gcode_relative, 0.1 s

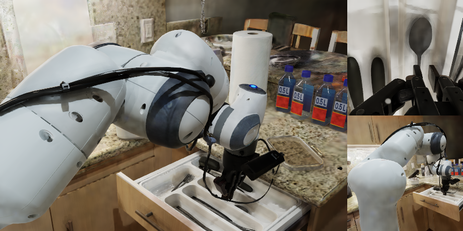R 725 136 -79, -1 14 -99, -100 6 1, 13. Camera -6 -350 553, 66 63 -40, 69 -72 0

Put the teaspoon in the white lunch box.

G91 G1 X0.3 Y0.0 Z-3.1
